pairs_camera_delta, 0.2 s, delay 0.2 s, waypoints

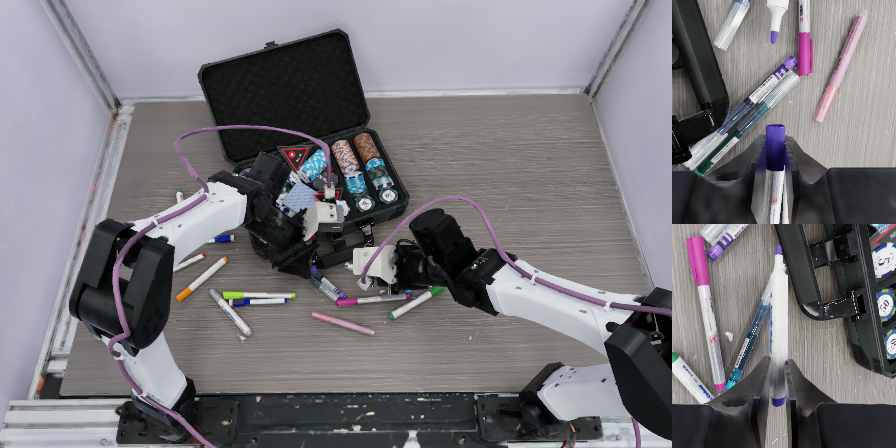R 98 77 950, -62 5 78, 0 -100 6, 12. L -51 82 968, 67 49 56, 7 70 -71, 11. Camera 951, -3 -50 -86

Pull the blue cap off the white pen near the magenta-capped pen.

R: position x=+47 y=+8 z=+8 rotation rx=-1.8 ry=+4.8 rz=+2.9 grip=-12 | L: position x=+12 y=-10 z=+2 rotation rx=+1.8 ry=+0.5 rz=+0.6 grip=-11
